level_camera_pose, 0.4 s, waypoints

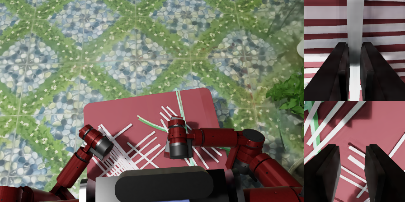R 75 1130 265, 0 100 0, -21 0 -98, 23. L -245 1227 265, 0 100 -1, 65 0 -76, 9. Camera 1246, -1 93 38, 100 1 0
R519783316500600500479500402023 L439807316500600499565500424009

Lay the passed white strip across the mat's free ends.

R519783316500600500479500402022 L439808316500600499565500424000
